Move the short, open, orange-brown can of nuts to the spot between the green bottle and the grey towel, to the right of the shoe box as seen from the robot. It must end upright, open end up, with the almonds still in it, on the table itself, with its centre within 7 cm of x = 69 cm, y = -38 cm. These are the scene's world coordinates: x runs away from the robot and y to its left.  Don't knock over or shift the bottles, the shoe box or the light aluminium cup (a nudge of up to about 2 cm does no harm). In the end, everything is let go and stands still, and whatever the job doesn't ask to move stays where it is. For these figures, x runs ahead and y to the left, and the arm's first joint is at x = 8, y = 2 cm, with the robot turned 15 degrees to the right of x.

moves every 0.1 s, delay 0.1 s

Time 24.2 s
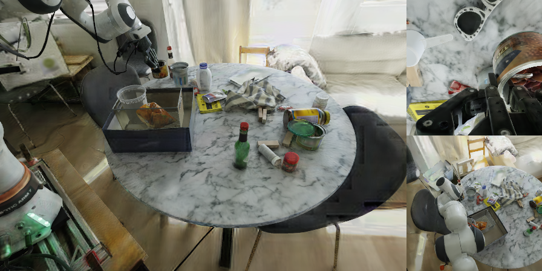C543 R441618501534594501501499600009e397512391

R495494493
R497496496
R500498498
hold
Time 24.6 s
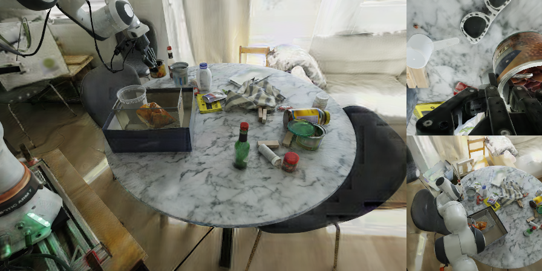C543 R439616500533594500502500600009e397510390

R502502500
R501502501
R500502502
R500501503
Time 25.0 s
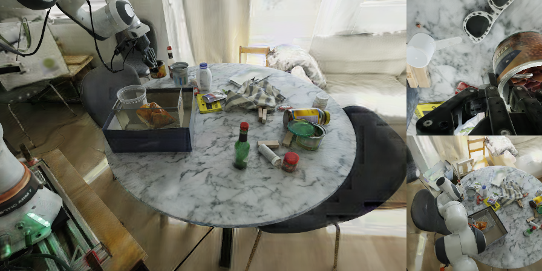C543 R439616499532595499501500600009e397509390

R500501503
R500501503
R501501503
R501501503
R498492498
R495482493
R494467482
R492454470
R505446450
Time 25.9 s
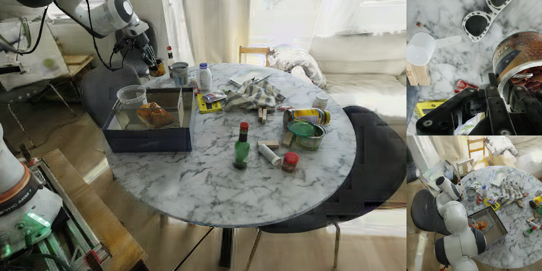C543 R438611498532595501501499600009e396505386

R518444433
R537453422
R551464417
R559476419
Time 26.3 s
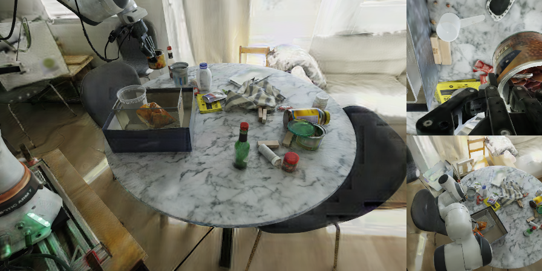C543 R448596482532595499501500600009e396494374

R563486424
R565492430
R565495434
R566497438
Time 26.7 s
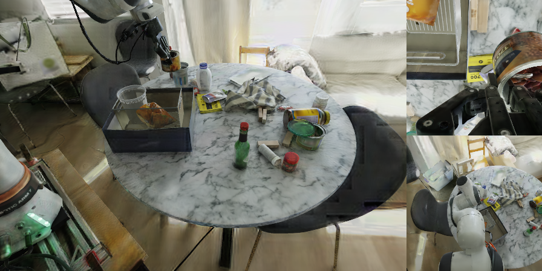C543 R469593461532595498502501600009e398487363

R566498440
R567500442
R567502444
R568505445
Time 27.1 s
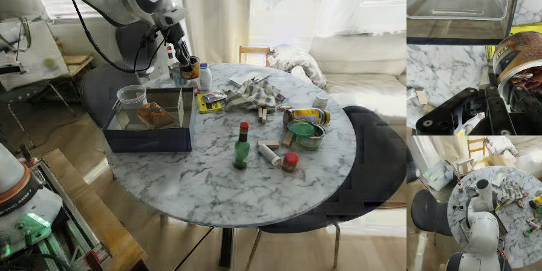C543 R491593443532595498502501600009e402486357

R569507446
R570513448
R571519450
R570527455
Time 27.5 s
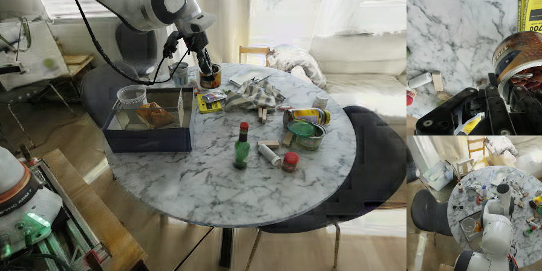C543 R511595424531595499502500600009e409487354

R570533459
R563541467
R557548473
R545554482
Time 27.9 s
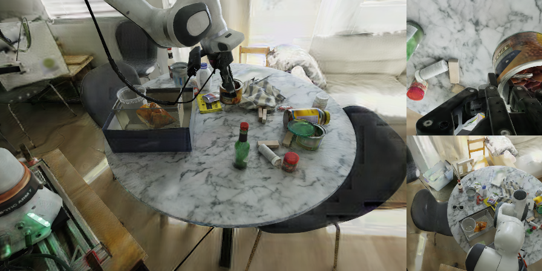C543 R528606410531595499502500600009e418493355

R535556490
R525554497
R519550502
R515543504
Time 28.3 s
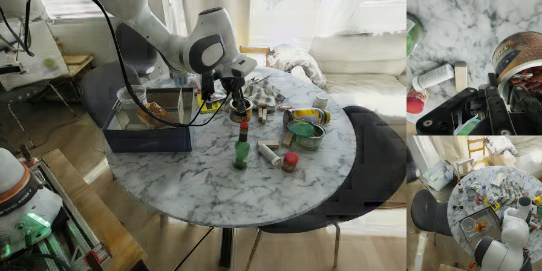C543 R535622406531595499501500600009e427501358

R513537504
R512529503
R511523503
R510515503
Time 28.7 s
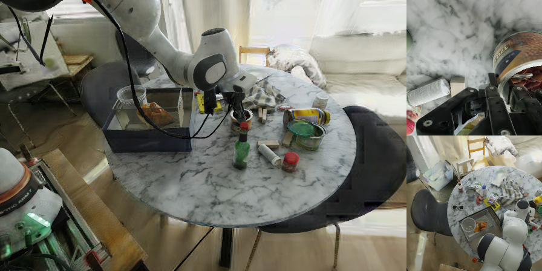C543 R536633406530595500500500600009e431506360

R509510503
R509505503
R508502503
R508501503
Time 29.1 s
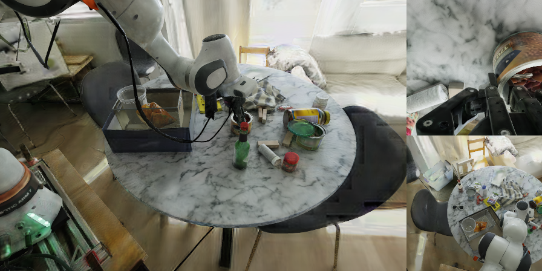C543 R536635407531595500500500600009e432508361

R507501503
R507501502
R506502502
R504502502
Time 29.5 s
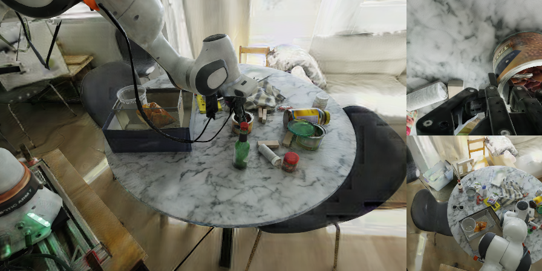C543 R537635407532595500500500600009e432509361

R502501502
hold
hold
hold
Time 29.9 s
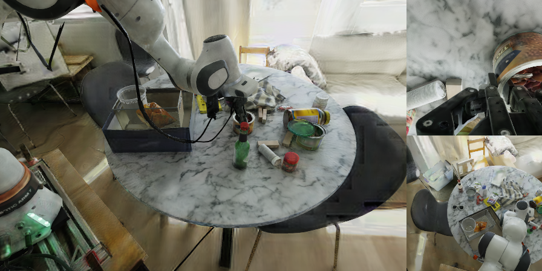C543 R538635408532595500501500600009e432509362

hold
hold
hold
R499500500500500500529
R499500500500500500529
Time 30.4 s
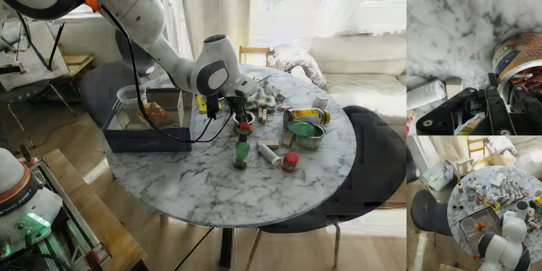C543 R538635407533595500501500600010e432510362

R499500500500500500528
R499500499500500500519
R499491499500500500510
R499483499
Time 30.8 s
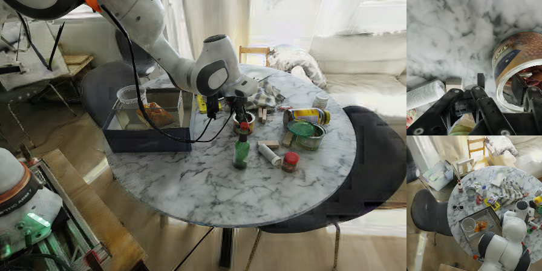C543 R538635407533595500501500600038e432509362

R498463499
R497445499
R495430497499500502531
R492421496499499503531
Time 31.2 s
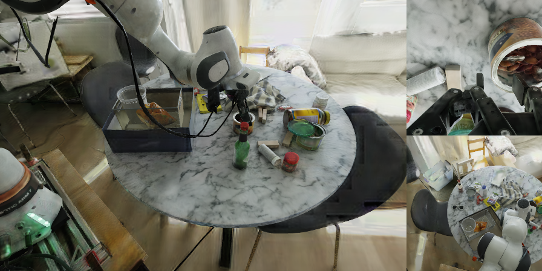C543 R541624408535594501502499600040e429505360

R489431496499498503540
R488445497499498503535
R488469497498498503527
R488488497498498503519
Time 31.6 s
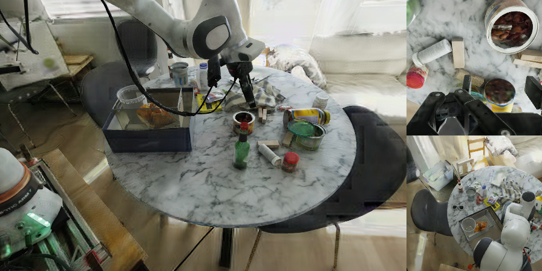C543 R541604408535594500503498600074e424497356

R489499497498497503510
R490503497498497503500
R491503497499497503500
R491502497499497503500
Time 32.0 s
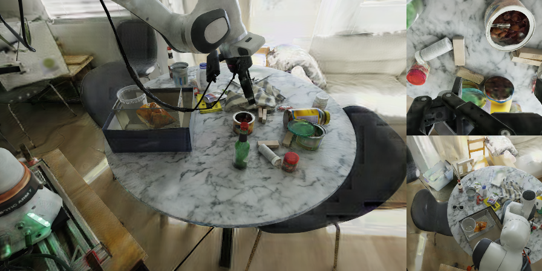C543 R540604408534594500503499600084e422496356

R492501498499498503500
R494499498
R496498498
R498497498
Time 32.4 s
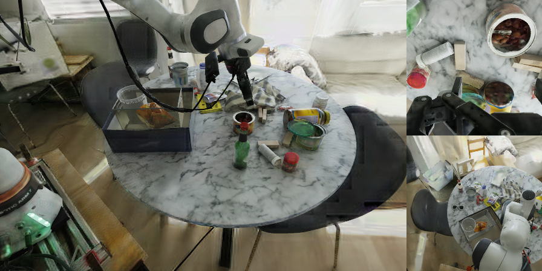C543 R538604408532595499501500600084e422496355

R499498498
hold
hold
hold
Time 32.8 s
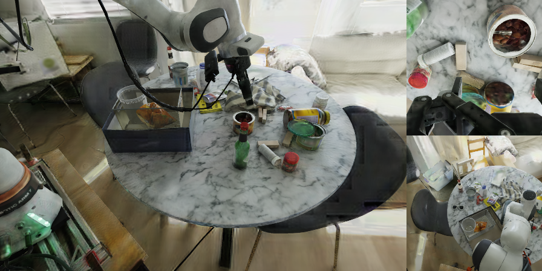C543 R538604407532595500501500600084e422495355

hold
hold
hold
hold
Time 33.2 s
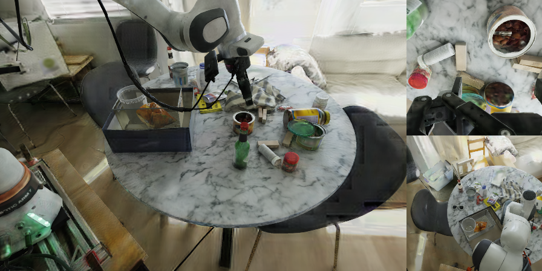C543 R538604407532595500501500600084e422495355

hold
hold
hold
hold
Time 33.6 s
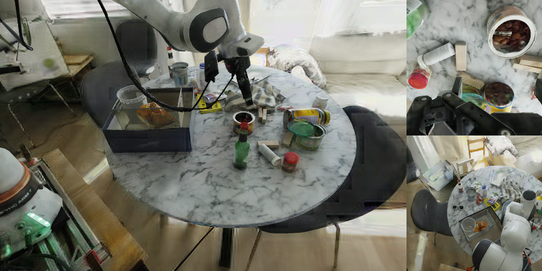C543 R538604407532595500501500600084e422495355

hold
hold
hold
hold
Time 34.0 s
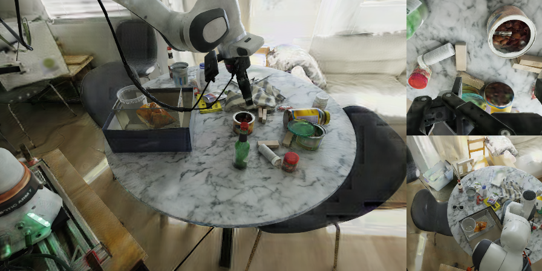C543 R538604407532595500501500600084e422495355

done
